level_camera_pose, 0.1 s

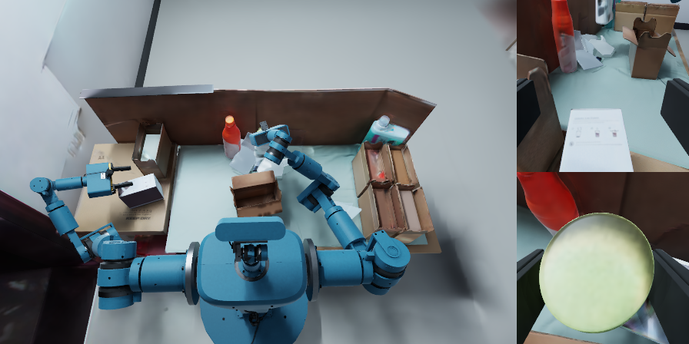R 23 1055 764, -23 77 59, 93 -1 37, 51. L -546 1124 595, 92 25 29, 31 -2 -95, 72. Camera 1396, 1 88 48, 100 -1 0
R506764441477577559593499537051 L363781399592525529531498405072

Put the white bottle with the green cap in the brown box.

R494762430473577558590499543011
